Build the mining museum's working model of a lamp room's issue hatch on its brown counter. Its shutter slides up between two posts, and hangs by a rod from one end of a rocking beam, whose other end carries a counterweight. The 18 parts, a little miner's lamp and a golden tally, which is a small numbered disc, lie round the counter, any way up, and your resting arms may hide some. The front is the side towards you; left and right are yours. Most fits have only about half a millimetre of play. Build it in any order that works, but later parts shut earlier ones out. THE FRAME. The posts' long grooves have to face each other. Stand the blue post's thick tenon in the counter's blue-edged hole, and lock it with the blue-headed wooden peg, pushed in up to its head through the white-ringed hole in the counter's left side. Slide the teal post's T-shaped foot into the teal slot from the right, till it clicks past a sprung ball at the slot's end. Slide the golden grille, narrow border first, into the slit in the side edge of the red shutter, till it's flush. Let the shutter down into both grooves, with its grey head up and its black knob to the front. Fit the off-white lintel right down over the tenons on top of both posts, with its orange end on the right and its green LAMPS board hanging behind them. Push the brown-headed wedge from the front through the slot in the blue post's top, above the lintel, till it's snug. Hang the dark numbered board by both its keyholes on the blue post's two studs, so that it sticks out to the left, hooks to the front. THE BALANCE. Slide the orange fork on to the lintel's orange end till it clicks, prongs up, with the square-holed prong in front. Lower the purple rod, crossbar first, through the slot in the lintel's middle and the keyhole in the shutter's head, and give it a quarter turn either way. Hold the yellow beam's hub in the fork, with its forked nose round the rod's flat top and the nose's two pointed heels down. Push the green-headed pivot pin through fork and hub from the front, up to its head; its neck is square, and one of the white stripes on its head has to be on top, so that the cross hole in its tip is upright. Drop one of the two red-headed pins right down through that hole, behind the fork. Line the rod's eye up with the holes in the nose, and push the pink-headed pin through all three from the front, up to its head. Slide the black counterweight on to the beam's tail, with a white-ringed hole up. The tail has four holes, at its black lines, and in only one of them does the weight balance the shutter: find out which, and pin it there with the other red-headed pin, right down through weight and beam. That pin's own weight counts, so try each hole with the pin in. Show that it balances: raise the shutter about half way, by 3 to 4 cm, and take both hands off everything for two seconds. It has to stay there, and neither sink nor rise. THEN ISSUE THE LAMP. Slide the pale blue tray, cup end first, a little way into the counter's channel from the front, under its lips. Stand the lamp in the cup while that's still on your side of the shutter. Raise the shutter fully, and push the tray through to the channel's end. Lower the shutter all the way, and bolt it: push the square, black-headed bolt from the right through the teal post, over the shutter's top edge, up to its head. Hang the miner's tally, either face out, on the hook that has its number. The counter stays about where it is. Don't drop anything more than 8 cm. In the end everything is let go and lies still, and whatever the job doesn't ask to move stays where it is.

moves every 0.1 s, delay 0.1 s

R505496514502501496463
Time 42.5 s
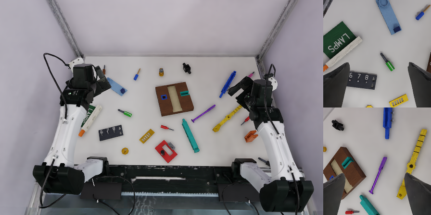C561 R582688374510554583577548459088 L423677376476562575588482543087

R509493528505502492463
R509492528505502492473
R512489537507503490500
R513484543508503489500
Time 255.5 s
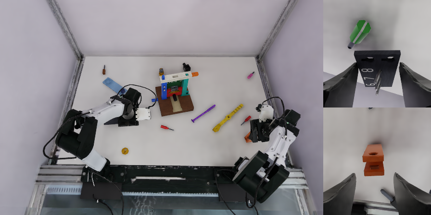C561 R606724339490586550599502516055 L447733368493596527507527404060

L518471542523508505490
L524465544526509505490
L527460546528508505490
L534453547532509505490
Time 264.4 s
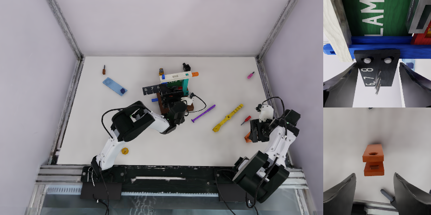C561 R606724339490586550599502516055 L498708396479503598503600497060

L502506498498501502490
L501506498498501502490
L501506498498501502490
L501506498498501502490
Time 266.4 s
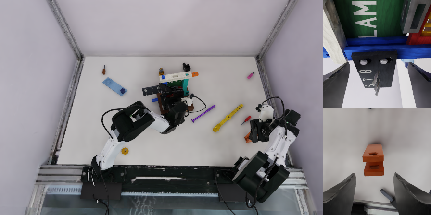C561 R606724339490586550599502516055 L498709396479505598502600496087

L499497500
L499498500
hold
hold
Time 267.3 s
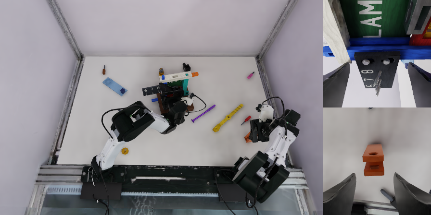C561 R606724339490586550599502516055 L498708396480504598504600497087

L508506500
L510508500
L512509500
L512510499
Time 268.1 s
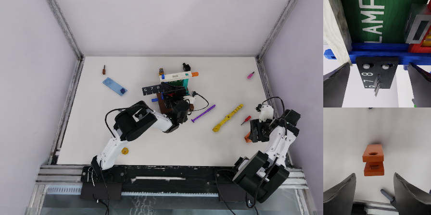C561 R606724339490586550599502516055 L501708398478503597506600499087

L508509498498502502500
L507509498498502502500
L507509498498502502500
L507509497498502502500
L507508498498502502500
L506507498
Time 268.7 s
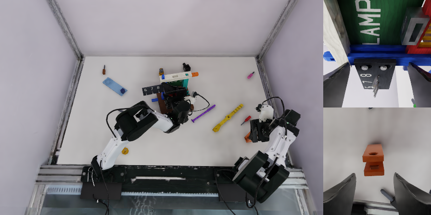C561 R606724339490586550599502516055 L502709397478503598504600498087

L504503499
hold
hold
hold
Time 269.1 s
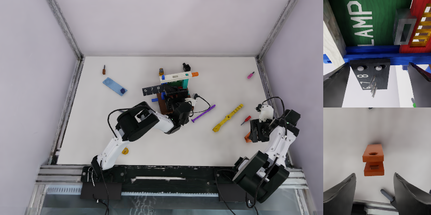C561 R606724339490586550599502516055 L503711397479504598502600496087

hold
L500500500
L500502500500500501500
L500503500
L500504500
L500505500
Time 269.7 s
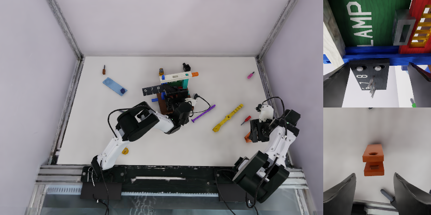C561 R606724339490586550599502516055 L503711397479504598503600496087

L499505500
L499505500
L499504500
L499504499500500501500
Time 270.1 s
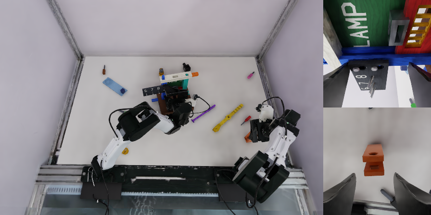C561 R606724339490586550599502516055 L503712397479505598502600496087

L499505499
L498506499499500502500
L498507499498500503500
L498507499498500503500
L498507499498500503500
L498507499498500503500
L498507499498500503500
L498507499
L498507499
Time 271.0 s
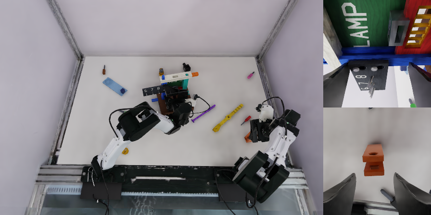C561 R606724339490586550599502516055 L503713397479504598503600496087

L498507499
L498507499
L498506499
L498506499
L498506499
L500500500500500500500
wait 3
L499497491500498500500
L497494482499496500500
L503492469498497503500
L509490458497499506500
L510489458497500506500
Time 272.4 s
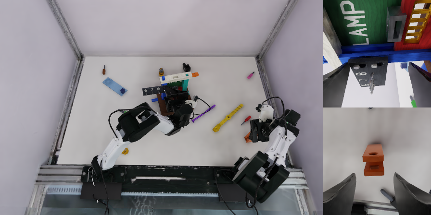C561 R606724339490586550599502516055 L504713394479506598499600494088

L513461470
L510427490503497495500
L502422502506494490460
L500429504508494487460
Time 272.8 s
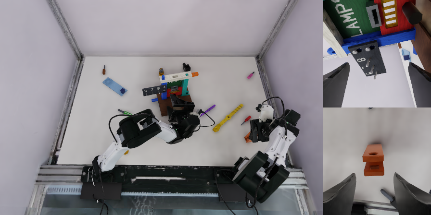C561 R606724339490586550599502516055 L510714383484511598484598487082

L498427505507495487468
L498422505505496490494
L498425505505496490500
L493409512507498482500
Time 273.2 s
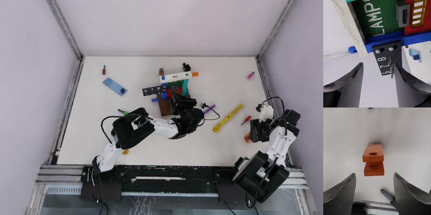C561 R606724339490586550599502516055 L512700385483511598486598487044

L489426511507498483500
L487422517506499481500
L477424531506499477500
L479433528506499478500
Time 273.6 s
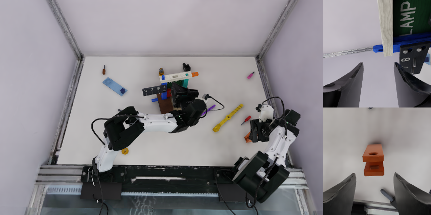C561 R606724339490586550599502516055 L512689387485511598493599488044

L471429536507499474500
L470438535506500474500
L469443538506500473500
L468446537507501472500
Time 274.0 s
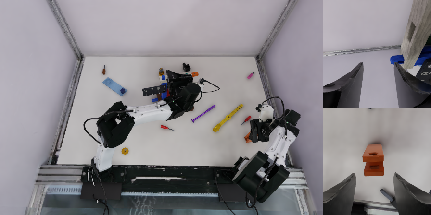C561 R606724339490586550599502516055 L505681398485515598506599486044

L473449527508500476500
L473451526508500476500
L472451526508500475500
L469449531509500472500
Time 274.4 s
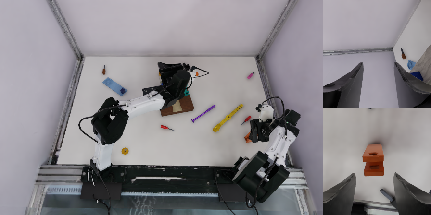C561 R606724339490586550599502516055 L497680409485520597519597483044

L474447524510500475500
L468448525510498475500
L468450524510499475500
L466449527511499473500
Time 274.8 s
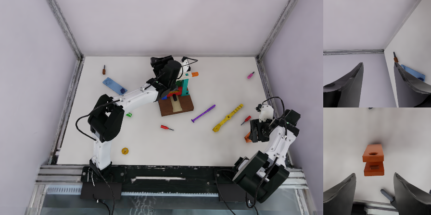C561 R606724339490586550599502516055 L488682418486526596534592480044

L473447521512499476500
L468446522512498475500
L467447523513498475500
L464448526512499473500
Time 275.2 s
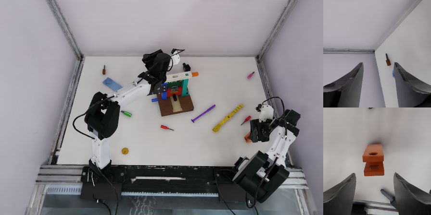C561 R606724339490586550599502516055 L479683426488530595548585479044

L473446519513499477500
L468446520513498477500
L467448520513498477500
L464450522513498475500
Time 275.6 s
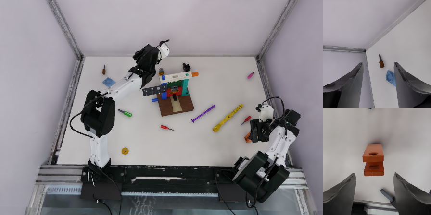C561 R606724339490586550599502516055 L470685431489534593560577479044

L473447518514499479500
L467448519514497479500
L466450518514497478500
L463452520514498477500
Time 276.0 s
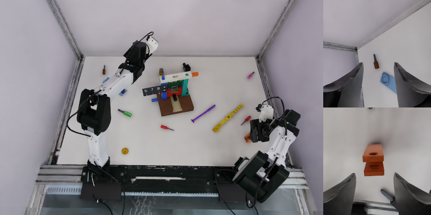C561 R606724339490586550599502516055 L460686437491537592572567481044

L459454520514497476500
L454455521514496476500
L457455520514497477500
L460457519514497477500
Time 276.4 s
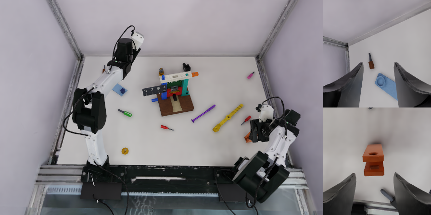C561 R606724339490586550599502516055 L447688441493539592584551485044

L461461518514498477500
L463464518513498478500
L461468518513498479500
L459470518514498480500
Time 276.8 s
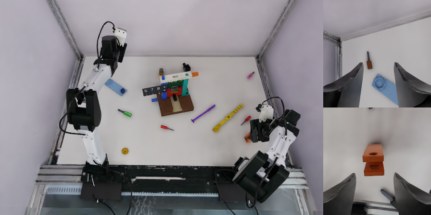C561 R606724339490586550599502516055 L434689444496541591594533490044

L460469517515498481500
L459469517516497484500
L460471517518497486500
L460474517518497488500
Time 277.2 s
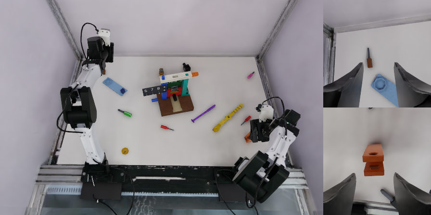C561 R606724339490586550599502516055 L419695446498542591599513496044

L469473515517498491500
L473482513516498494500
L476489512516498496500
L475497512516498498500
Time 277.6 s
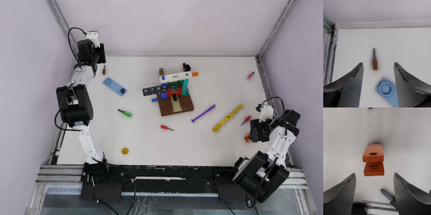C561 R606724339490586550599502516055 L410700447498540592600504501044

L479489512516498499500
L484490512516499501500
L487489511516499502500
L489494511517499503500
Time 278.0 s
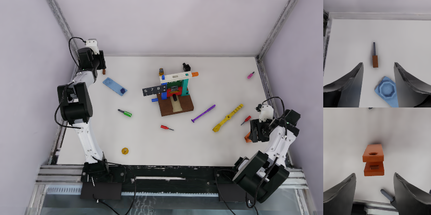C561 R606724339490586550599502516055 L408712447498541591600500502044

L490491511516499504500
L490494508513499503500
L490491507512499503500
L490480508513499503500
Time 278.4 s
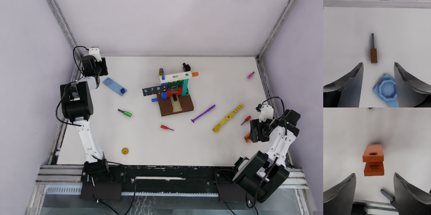C561 R606724339490586550599502516055 L408723445499542591600499502044

L490483508512499503500
L490484508512499503500
L490485508512499503500
L490484508511499503500
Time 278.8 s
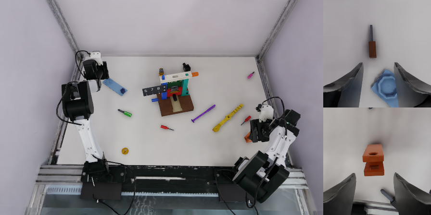C561 R606724339490586550599502516055 L409730443499544590600499502044

L489480509512499503500
L489475510513499504500
L489473511514499504500
L489473511514499504500
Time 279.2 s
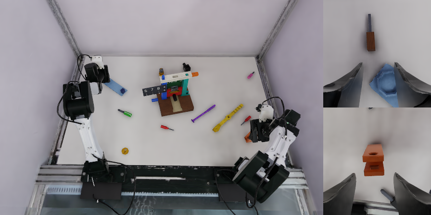C561 R606724339490586550599502516055 L409735441499545589600498502044

L489473512514499504500
L489473512514499504500
L489472512514499504500
L488469513514499504500
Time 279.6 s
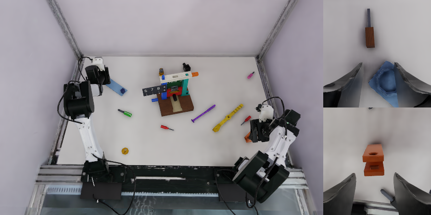C561 R606724339490586550599502516055 L409738441499545589600498502044

L488467513513499504500
L489468513512499503500
L488467513512499503500
L488467513512499503500
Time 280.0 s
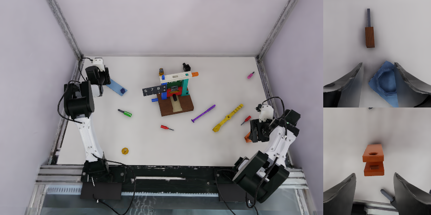C561 R606724339490586550599502516055 L409738441499544590600499502044

L489467513512499503500
L489468512512499503500
L493471512511500503500
L497475510509501503500
L499479508506501502500
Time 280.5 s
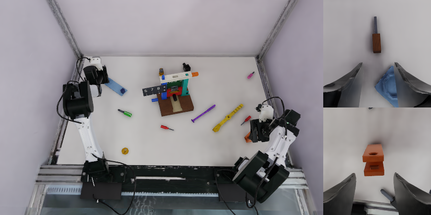C561 R606724339490586550599502516055 L407735442498539592600499503044

L500484505504501502500
L500487504503500502500
L500488503
L499489503
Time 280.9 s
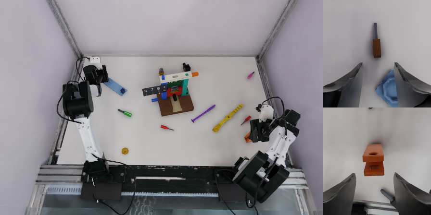C561 R606724339490586550599502516055 L406733443498536593600500503044

L497491502
L498493501
L498497500
hold
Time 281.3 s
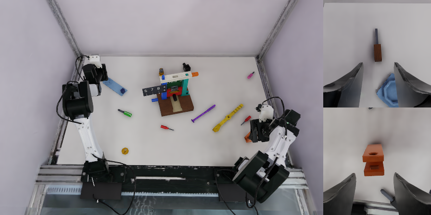C561 R606724339490586550599502516055 L406730444498534594600501502044

L499503499
L499504498
L499504499
L499504498
L500504499
L500504499
L500503499
L500508498491498498500
L501513498485497497500
L502513499484496496500
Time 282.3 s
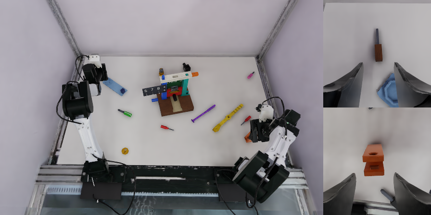C561 R606724339490586550599502516055 L406730444497536593600501503044

L503506501485496496500
L506504501485496496500
L508505499488498496500
L511507498491499496500
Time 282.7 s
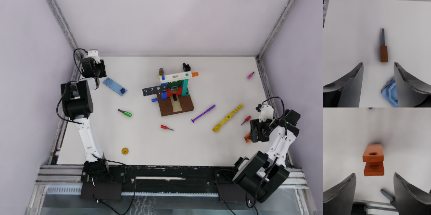C561 R606724339490586550599502516055 L403728446493545589600502507044

L512514494492500496500
L512514495494500497500
L512509497496500497500
L512507499498500497500
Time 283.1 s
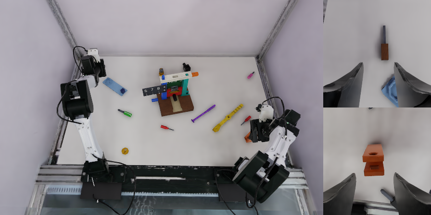C561 R606724339490586550599502516055 L403729445492550586600501508044

L511506500498501497500
L507504500
L502504500
L499502500
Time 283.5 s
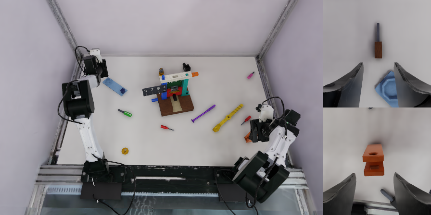C561 R606724339490586550599502516055 L406730445493552585600500508044

hold
L499501501
L499502501
L499502500
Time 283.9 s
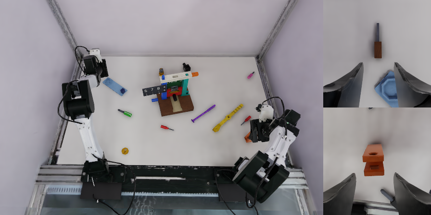C561 R606724339490586550599502516055 L406730445493551585600499508044

L499503500
L499503500
L499503500
L499503500
L499504499
L499504499
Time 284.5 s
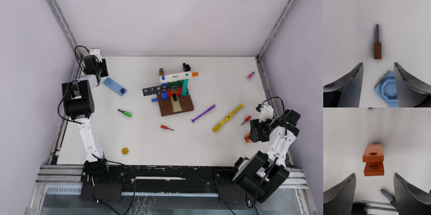C561 R606724339490586550599502516055 L406729446494551586600499508044

L499504499
L499504499
L499504499
L499503499
hold
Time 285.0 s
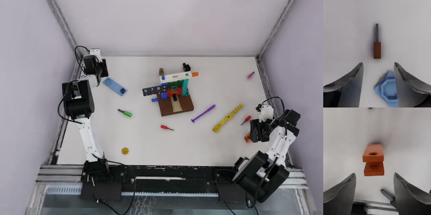C561 R606724339490586550599502516055 L407730446494552586600499508044

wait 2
L499507506
L498513511501499500500
L498513512
L498511513
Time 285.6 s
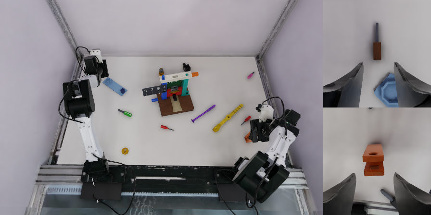C561 R606724339490586550599502516055 L406735447494553584600499508044

L497504513503499501500
L496498516505499501500
L496497514505499501500
L497497511504499501500
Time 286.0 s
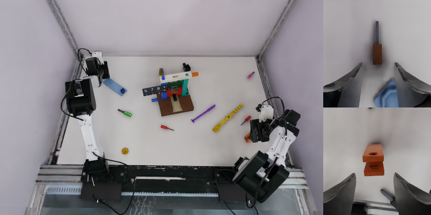C561 R606724339490586550599502516055 L406739449494553585600499508044

L498498510503499501500
L497498510503499501500
L497498511503499501500
L498499510503499501500
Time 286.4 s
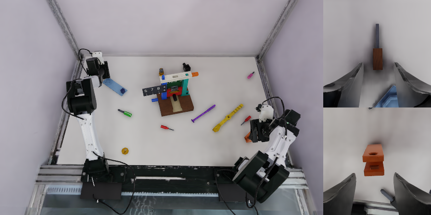C561 R606724339490586550599502516055 L406740451494553585600499508044

L498497508
L499497506
L499497504
L499497504
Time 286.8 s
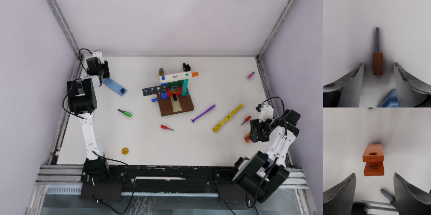C561 R606724339490586550599502516055 L405741452494552585600499508044

L499497503
L499497503
L499497503
L499497502
L499497502
L499497501
L500497501
L500498501
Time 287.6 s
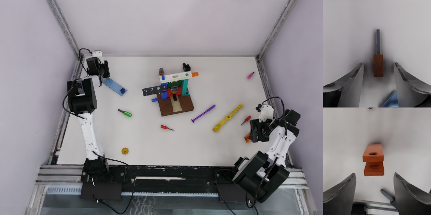C561 R606724339490586550599502516055 L405740453494551586600499508044

L500498501
hold
hold
hold
